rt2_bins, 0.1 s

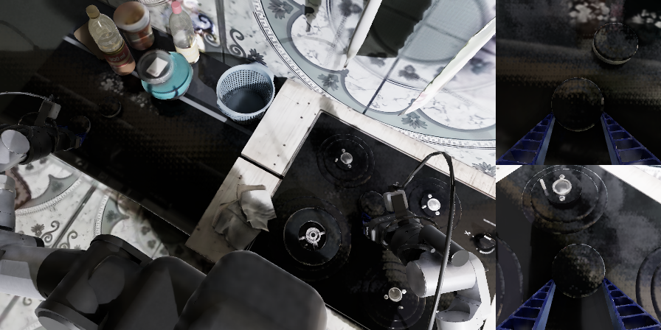R 436 -194 20, 46 45 -76, 70 -72 -1, 62. L 244 687 -81, 63 11 -77, 17 -99 0, 62. Camera 115 3 959, 27 15 -95, 50 -87 0

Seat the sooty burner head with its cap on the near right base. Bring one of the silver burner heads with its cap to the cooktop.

0 122 125 139 128 128 128 138 132 118 139 127 128 124 138
